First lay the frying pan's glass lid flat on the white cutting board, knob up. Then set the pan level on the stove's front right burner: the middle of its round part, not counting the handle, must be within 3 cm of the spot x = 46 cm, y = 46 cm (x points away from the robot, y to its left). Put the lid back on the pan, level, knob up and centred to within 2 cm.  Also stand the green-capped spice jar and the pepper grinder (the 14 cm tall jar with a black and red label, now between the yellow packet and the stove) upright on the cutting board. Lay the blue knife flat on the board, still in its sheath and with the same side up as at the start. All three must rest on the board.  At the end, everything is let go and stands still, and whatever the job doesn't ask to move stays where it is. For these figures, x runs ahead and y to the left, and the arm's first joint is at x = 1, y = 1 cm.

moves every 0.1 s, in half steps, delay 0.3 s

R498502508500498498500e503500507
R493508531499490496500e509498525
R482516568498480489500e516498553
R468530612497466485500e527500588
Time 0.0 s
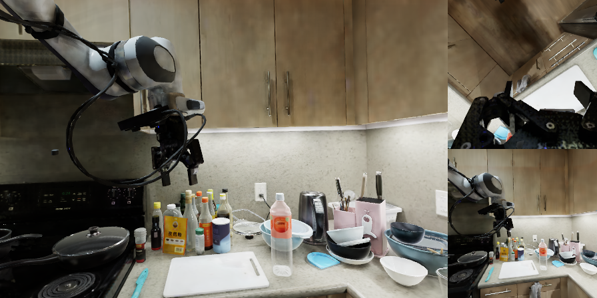C500 R472523382512599498418511556089e425434272

R445544658496452481500e537506624
R414562693498440483500e546516655
R378580722499432485500e551532678
R407564667500450492500e541530639
R381574675503446497500e540544647
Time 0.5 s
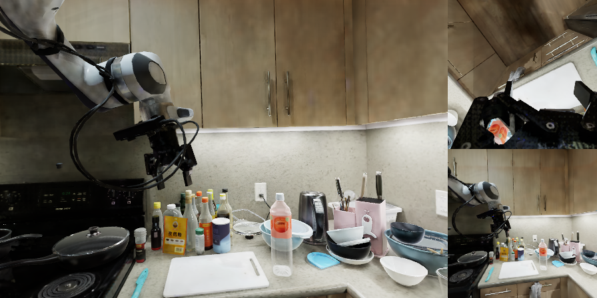C500 R465527396520598501411518542089e427434281

R348580684508438502500e538560655
R292588702512428509500e538582669
R339568651508446510500e531568631
R320572647511448515500e528584634
R304568643516446520500e525598631
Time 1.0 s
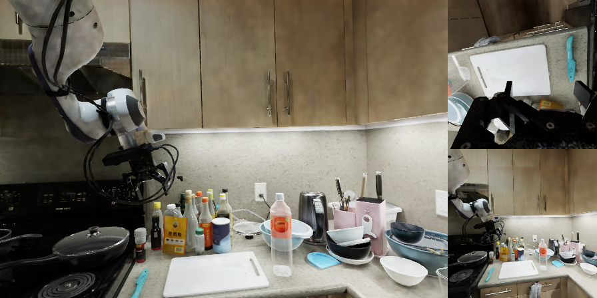C500 R439541428523596513403523505089e433440306

R270564641520444527500e522614635
R326548603513460522500e515592602
R334542593513464526500e513596595
R350530588516468526500e509596584
R351520582518470527500e506596578
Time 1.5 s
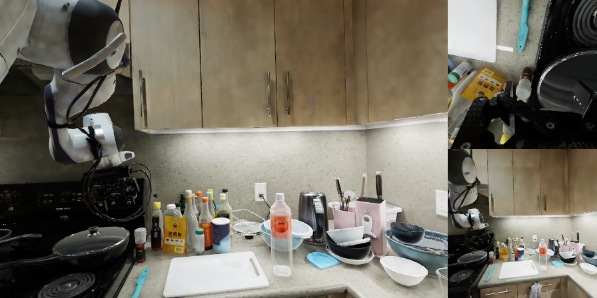C500 R399555451506596527405513473089e437454328

R371518568515476524500e503588566
R412512553510484519500e501570549
R454506540506490512500e500548533
R483500531505494505500
R496496524504496501500
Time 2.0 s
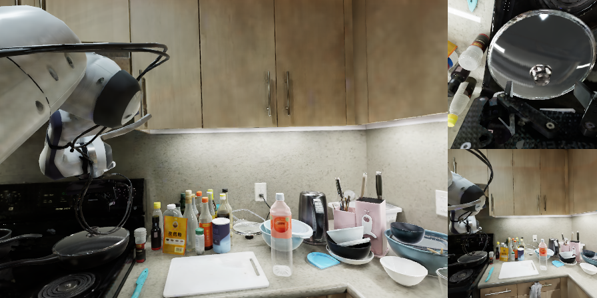C500 R371560461486593534410502457089e438467341

R500494518
R499494514
R499494512
R500498510
R501500506
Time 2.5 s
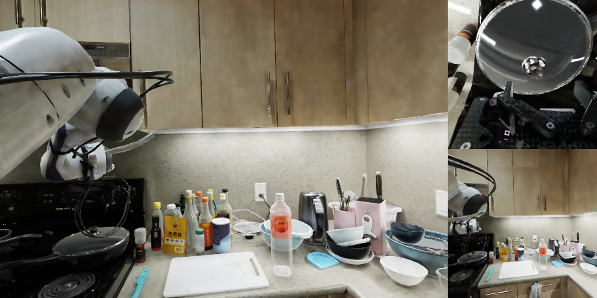C500 R367561464481592535411499455089e438472344

hold
hold
hold
hold
hold
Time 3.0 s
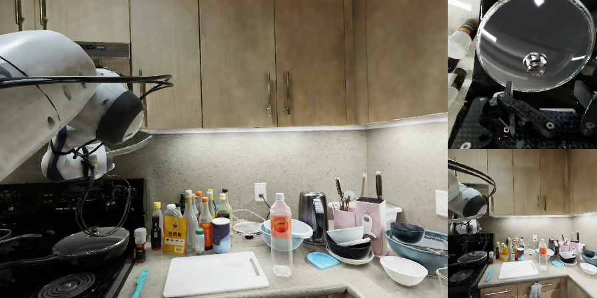C500 R366561466481591536411500454089e438473344

R497518505500500500482
R492538515500500500482
R486558523500500500484
R484574531500502500494
R484576535
R483566537
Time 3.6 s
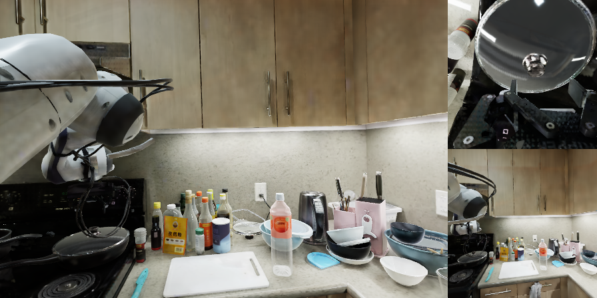C500 R366563466481592535412500453073e437475346

R485554536
R491532531
R492524527
R495518523
R495518521
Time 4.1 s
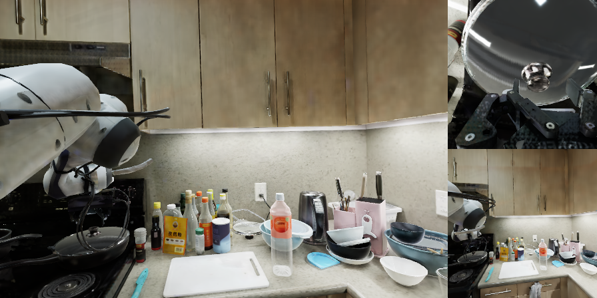C500 R363576470482592534412500453070e433484350

R495520519
R496520518
R496520518
R496518518
R498514516
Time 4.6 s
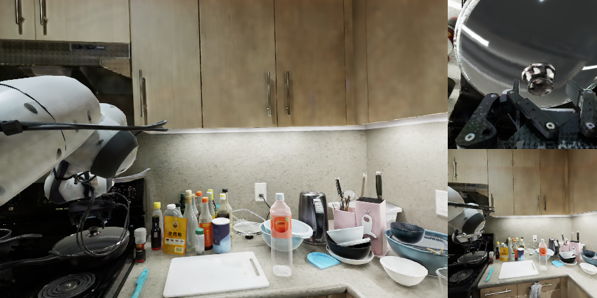C500 R362580472481592534411499454070e431489352

R499508512
R502504511
R502502509
R502500509
R500500508
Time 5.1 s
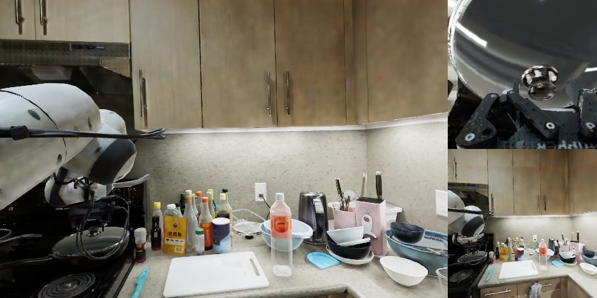C500 R361582474481592534411499454070e430492353

R501500506
hold
hold
hold
hold
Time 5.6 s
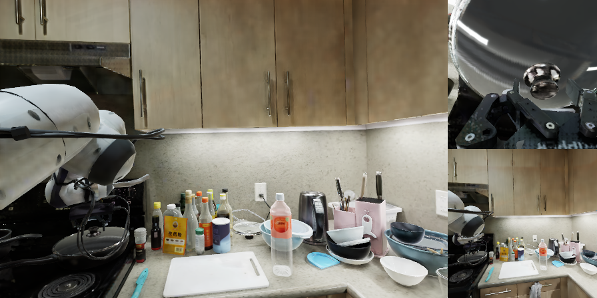C500 R361582475481592536411500454070e430492353

hold
R500500498500500500460
R499500498500500500460
R500500498500500500460
R500502498500500500460
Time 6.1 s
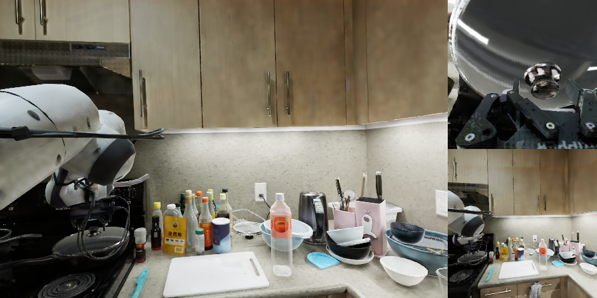C500 R362583475481591536411500454069e430492353

R500500498500500500460
R500500498500500500460
R500500498500500500460
R500500498500500500460
R500490498
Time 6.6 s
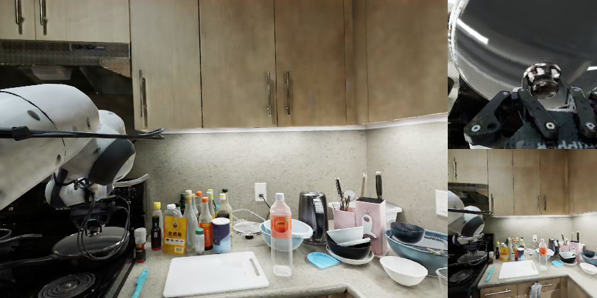C500 R361582475481591536411500454048e430492353

R500478498
R500462498
R500448498
R500448498
R500448498
R501452496
R499456494
R502464492
R502476492
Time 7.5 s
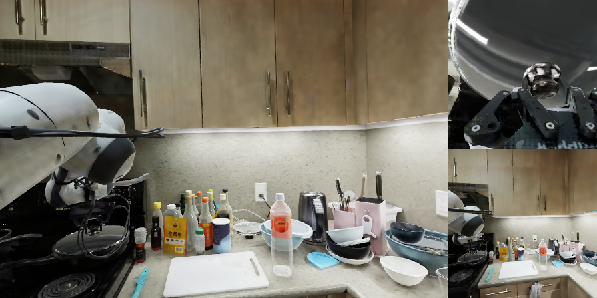C500 R361581476481591537411501454048e430491353

R504490491
R504502493
R503508497
R500508498
R498504501
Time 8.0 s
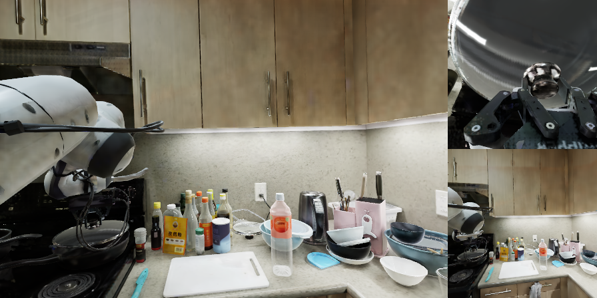C500 R361575475482591536411500454048e430488352

R497500503
R497498505
R497498505
R497498505
R497498505
R497498505
R503476503
R510452502
R537446492500504500490
R564450480500508500490
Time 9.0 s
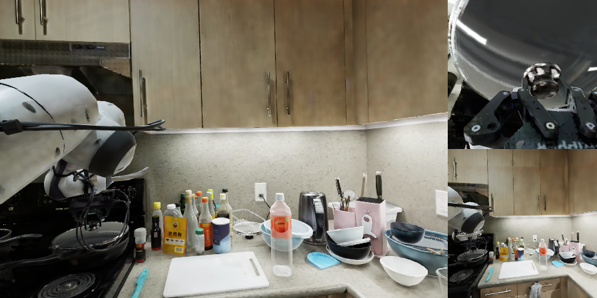C500 R362576474482592535411500454048e431487352

R588470465499510498490
R599488453497512497490
R599500447499514498490
R595504446498516500490
R591504445498516500490
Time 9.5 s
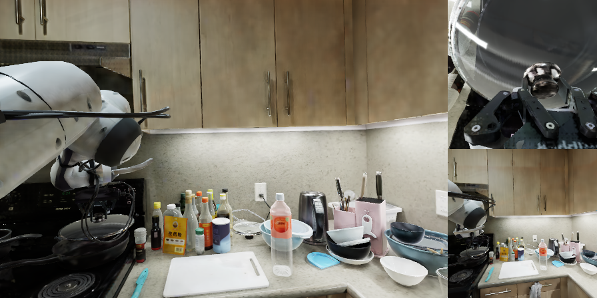C500 R369568474482591537410500456048e436482349

R591500445500516500490
R590496447500516500490
R590496447500516500490
R590494449500516500490
R590494451500516500490
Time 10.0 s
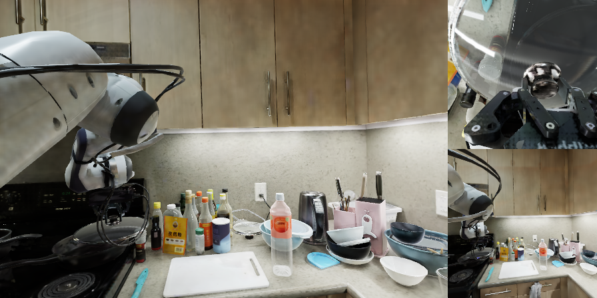C500 R387569468485591537407500462048e445474344

R589496455502518500490
R588496459502518500490
R587498461502518500490
R590498466502518500490
R591500470502518500490
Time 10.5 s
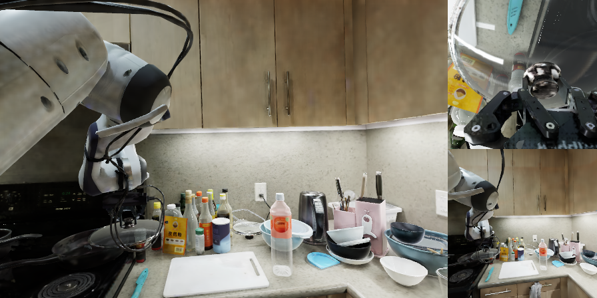C500 R405571462488592538405500469048e453467337

R592500474502518500490
R591502478502518500490
R591502480502518500490
R590504484502518499490
R590504486502516499490
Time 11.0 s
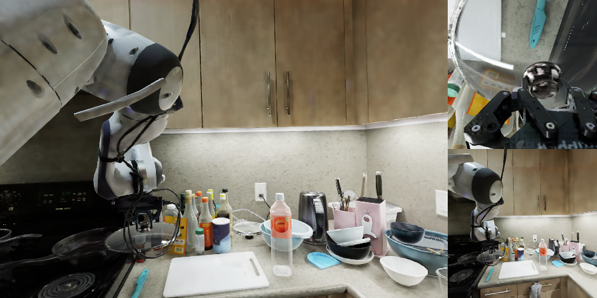C500 R423573457491592538403499478048e458464332

R589506490504516499490
R588506494504516501490
R587508498504516501490
R586512500502516500490
R585516506504516501490
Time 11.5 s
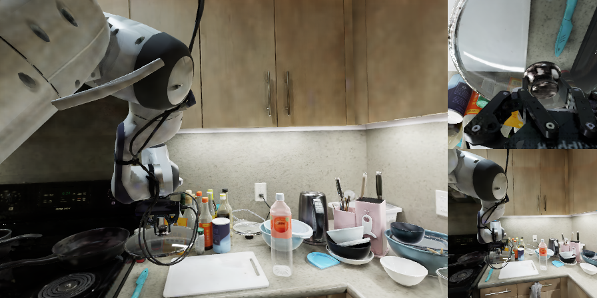C500 R441576455495592539401500487048e463464329

R584518511504516501490
R584520518504516501490
R585522522503516503490
R584524526505516503490
R584528528505514503490
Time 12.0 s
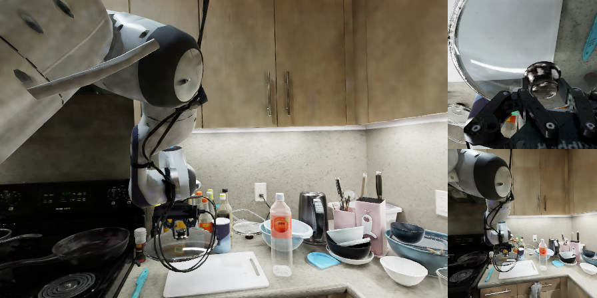C500 R459579453500592539400501497048e467465328

R581536529505514503490
R577542530503512503490
R566552532503510503490
R558558534503508503490
R544568533504506501490
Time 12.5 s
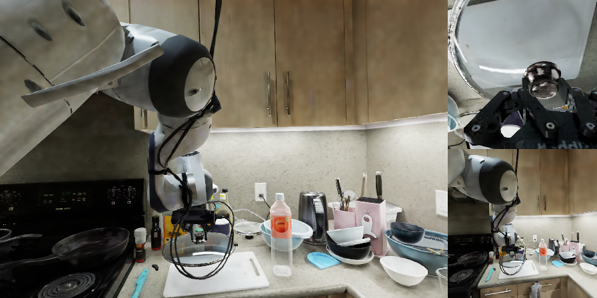C500 R476584454503592539400501506048e471469328

R535572533504506501490
R523576534504504499490
R515576534
R507556532
R503552531
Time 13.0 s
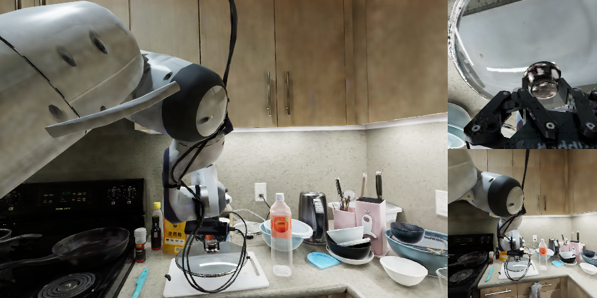C500 R486594455504592538401499512048e475477331

R501546529
R502544525505500497490
R501536523
R501534521
R502530519
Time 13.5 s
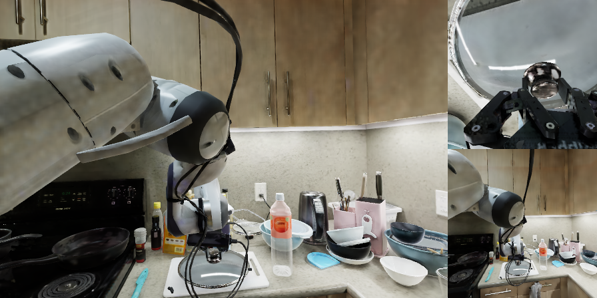C500 R487603457504592538401499513048e476484335

R502530519
R500530518
R500532518
R498532518
R498528516
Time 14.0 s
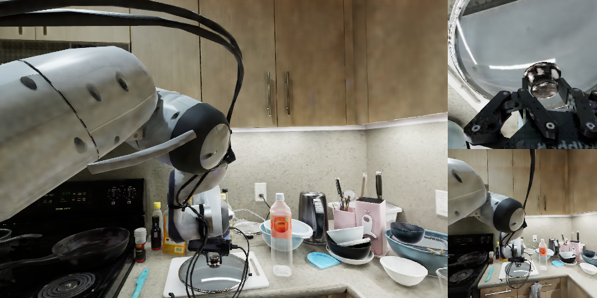C500 R488608458504592539401498513048e476488337

R498522516
R499516514
R501512515
R501510515
R499512512
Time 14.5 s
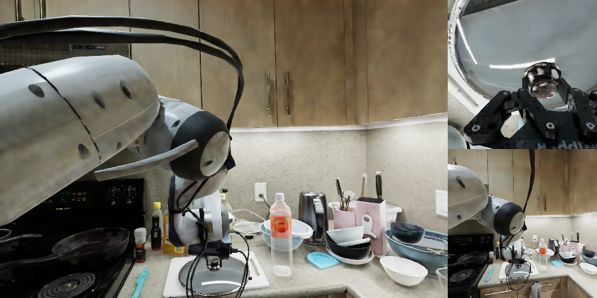C500 R487611459504592539401498513048e476490338

R498512510
R498510508
R499506506
hold
hold
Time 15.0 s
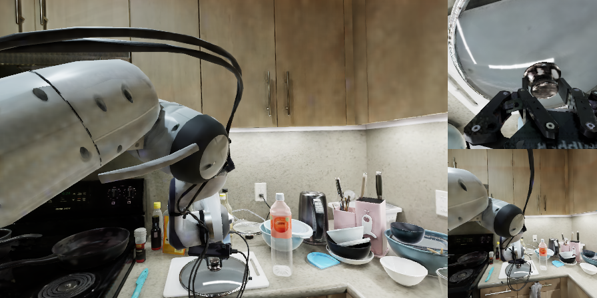C500 R487612460505592540401500513048e476492339

hold
R499502496
R499502496
R499502496
R499502496
R499502496
R499502496
R499502496
R499502496500500500517
R499500496500500500517
R499502496500500500517
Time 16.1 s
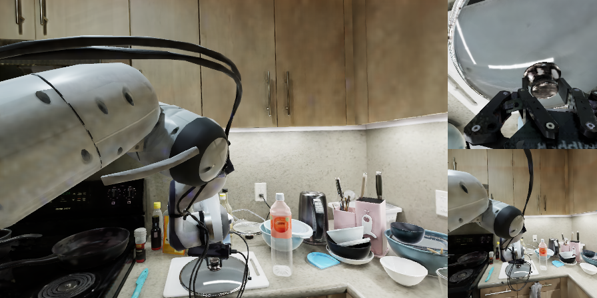C500 R487612461505591540401500513048e475493339

R499504494498498500511
R500506492
R500504492
R498482481
R496458472
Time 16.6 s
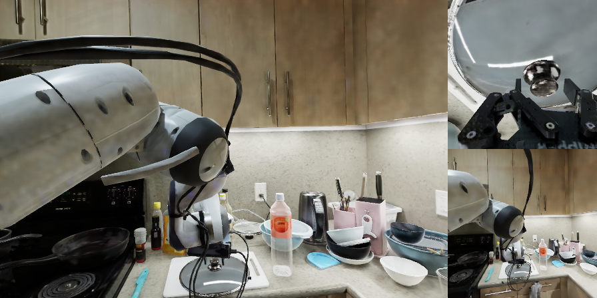C500 R487611462505591541401500513065e475492339

R488434464496500501500
R477412458
R450414458493504504500
R430426459490506508500
R410446464486508509500
R400462470483508510500
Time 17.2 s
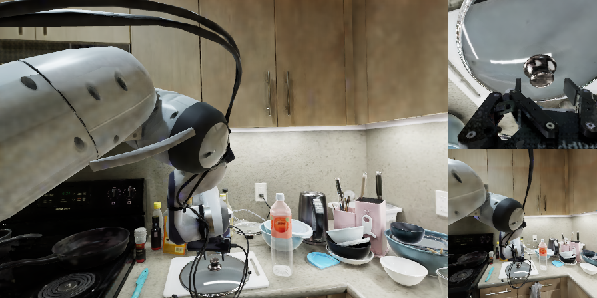C500 R487604460505591542401500513065e475487337

R398470478483510510500
R399474483483510512500
R400472487485512511500
R402472487485512511500
R404472488485512511500
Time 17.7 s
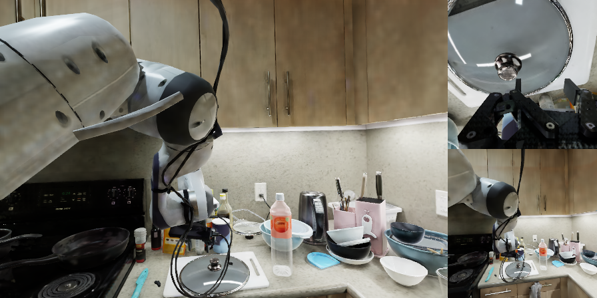C500 R471596457502593537402495517065e471477335

R402470487483510510500
R404470490483510510500
R404470490485510511500
R403470492485510511500
R405470494485512511500
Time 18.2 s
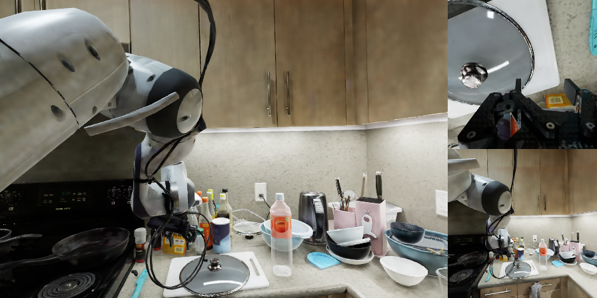C500 R453593457498595531403490523065e465474337

R404470496485512511500
R403468500485512511500
R403468502485510511500
R403468502485510511500
R405468502485510511500
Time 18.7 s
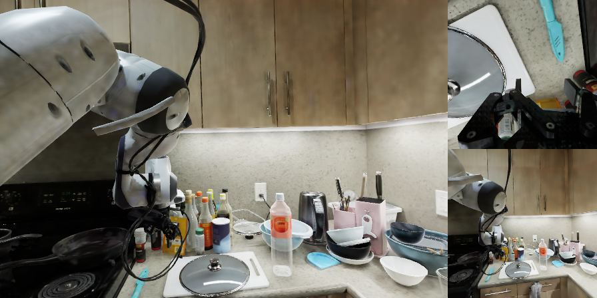C500 R435589456493597525405486529065e459472338

R404468504485510513500
R403468504485510513500
R400470505485510513500
R404474506487510513500
R412480506487510513500
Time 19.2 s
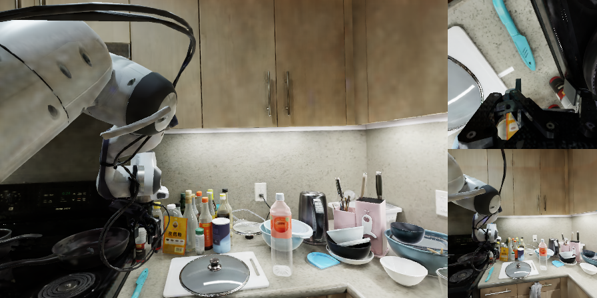C500 R418585456489597519408482535065e453472340

R426484507487508511500
R449490507489506510500
R455492508491504510500
R459494507491504510500
R460492505491504510500
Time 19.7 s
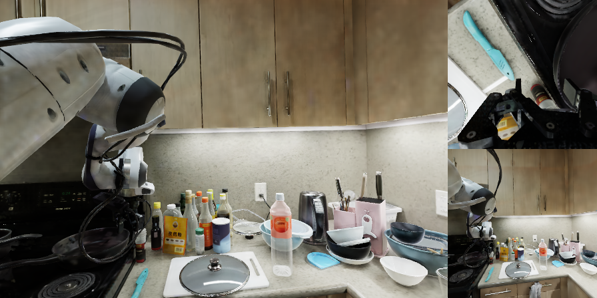C500 R403581457486598515411481541065e448472342

R460492503489504510500
R460492503490504508500
R462492503492504508500
R462492503492502508500
R464492504492502508500
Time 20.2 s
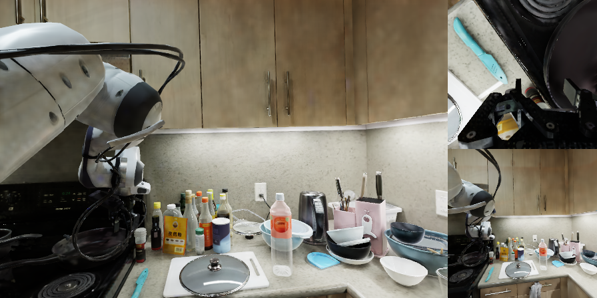C500 R399580457484598514412479543065e446473343

R470494503492502508500
R477494503492502508500
R481496502492502506500
R483496502492502506500
R481496502494500507500
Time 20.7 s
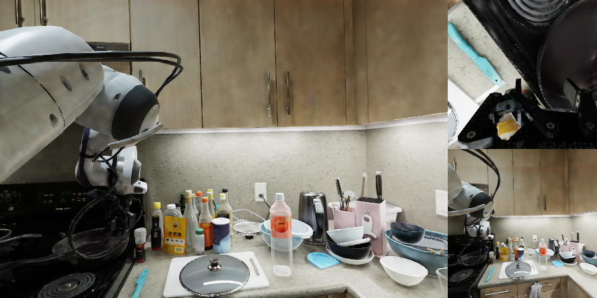C500 R395579457483598513413479544065e445474344

R481496502494500507500
R485496501495500505500
R489498502
R496500501
hold
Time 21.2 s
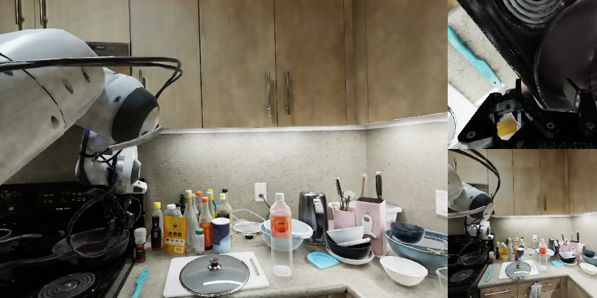C500 R394579457481598511414478545065e445474344

hold
hold
hold
hold
R498516500500500500482
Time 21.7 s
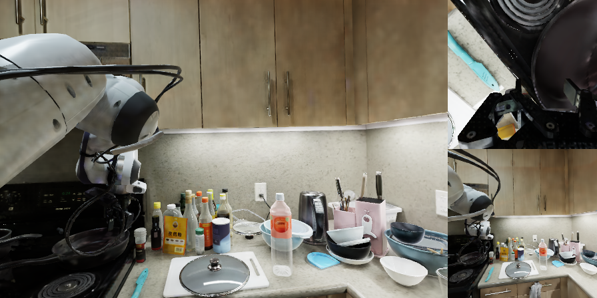C500 R393579458480598510414478546065e444476345

R496534501500500500482
R491554502500500500484
R488568507502500500494
R489572514
R490566518507500497500
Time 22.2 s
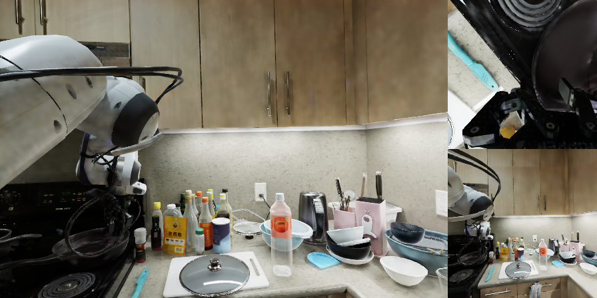C500 R392581457480598509414478545049e444477346

R493556521507500497500
R497536520507500496500
R499528520509500496500
R501524521509500496500
R502524519509500496500
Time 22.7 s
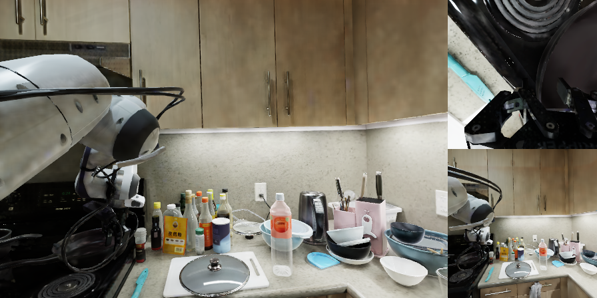C500 R390592456478597507414478546046e443483349

R500526516507500496500
R500526516507500496500
R500526516507500496500
R500524518509500496500
R502518517509502496500
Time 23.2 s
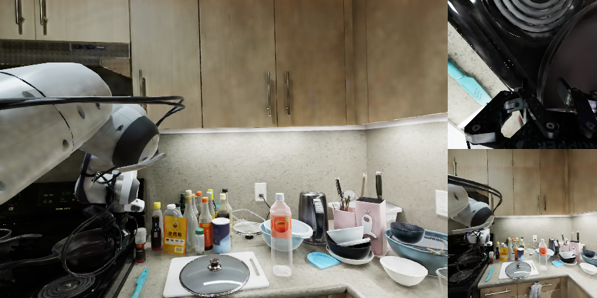C500 R389596457478597507414477546046e443485350

R504512517507502496500
R505508515507502496500
R505506515507500496500
R505506514507500496500
R506506512507500496500
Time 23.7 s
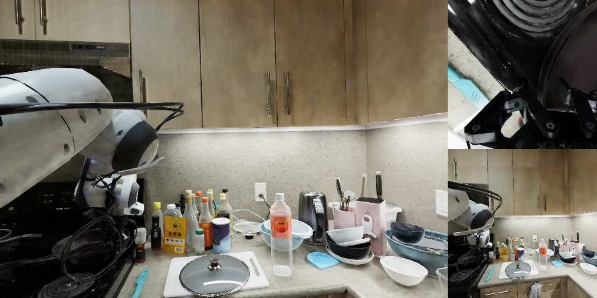C500 R388599457478597507414477546046e442487351

R504506509505502495500
R501504506
hold
hold
hold
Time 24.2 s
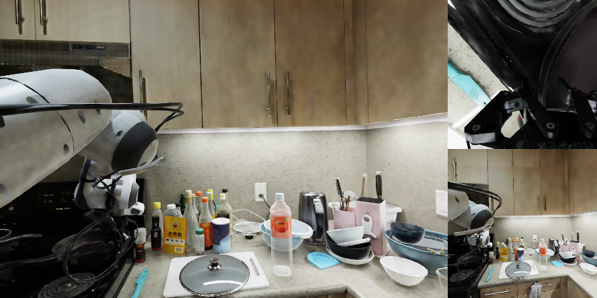C500 R389599458479597509413477544046e442488351

hold
hold
hold
hold
hold
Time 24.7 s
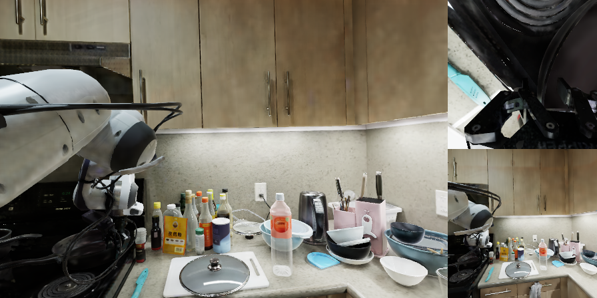C500 R389599459480598510414478545046e441488351

R500498498500500500460
R500498498500500500460
R500500498500500500460
R500500498500498500467
R500500498500498500477
R500498498500500500486
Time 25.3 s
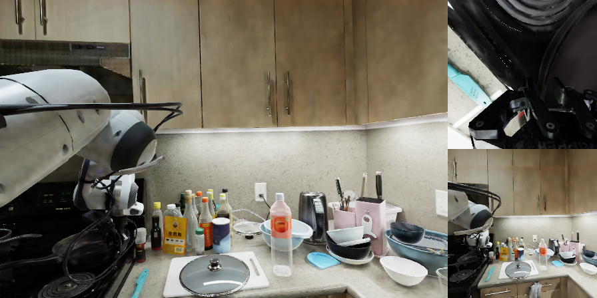C500 R389599459480598510414478546029e441488351

R499498498500500502495
R499498498500500502495
R499498498500500502495
hold
R499484498
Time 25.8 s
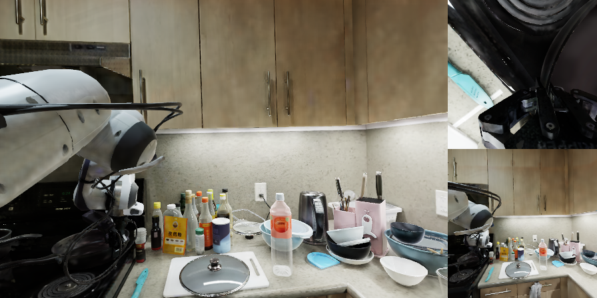C500 R389600459481598510414478545006e441488351

R499468498
R499450498
R500432498
R501434496
R497438495
R493448494
R491456494
R491460494
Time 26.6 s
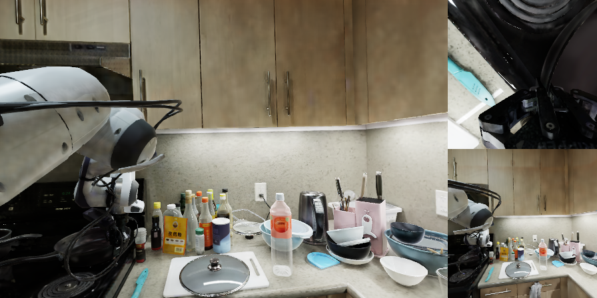C500 R390597459481598510414478545006e441487351

R491460494
R493462494
R495470495
R499484496
hold
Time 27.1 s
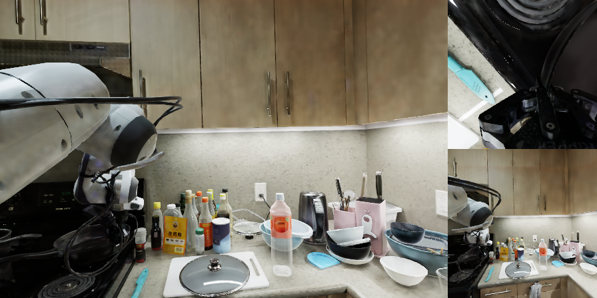C500 R389594459481598510413478545006e442485350

R500506500
R500508502
R499506504
R499504506
R498504508
